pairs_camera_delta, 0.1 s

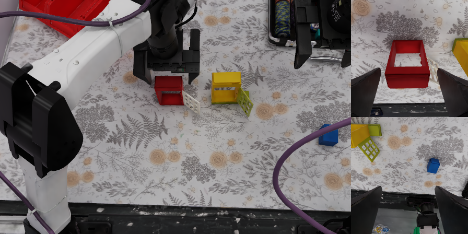R 267 -106 545, 3 16 99, 100 -2 -3, 81. L -14 -93 700, 10 20 98, 99 0 -10, 90. Camera 705, -8 -37 -92

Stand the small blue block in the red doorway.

R: position x=+19 y=+21 z=+19 rotation rx=-1.0 ry=+0.5 rz=+2.9 grip=-6 | L: position x=-5 y=-5 z=-30 rotation rx=+3.1 ry=+1.7 rz=-1.0 grip=+1
